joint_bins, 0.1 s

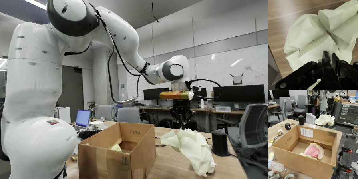R joints 4 2 -32 -118 2 120 -17, 490 -258 353, 0 1 -100, 15 99 0, 8. Camera -91 -386 538, 82 57 3, 57 -82 -6

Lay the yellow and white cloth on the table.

126 131 128 128 130 131 125 1
